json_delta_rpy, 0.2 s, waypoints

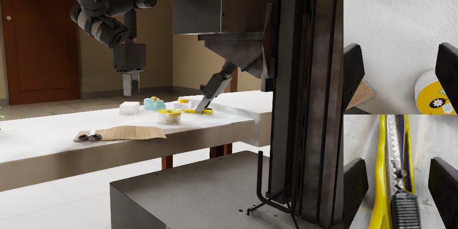R 436 -235 22, 46 30 -83, 55 -84 1, 45. L 432 78 115, 0 0 -100, 57 -82 0, 52. Camera -644 644 265, 81 -55 -19, -56 -83 0

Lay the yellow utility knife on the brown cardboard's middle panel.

{"right": {"position": {"x": 0.0, "y": -0.1, "z": 0.0}, "grip": 0.37}, "left": {"position": {"x": -0.2, "y": 1.8, "z": -2.1}, "rotation": {"roll": 0.3, "pitch": 0.0, "yaw": -0.1}, "grip": 0.58}}
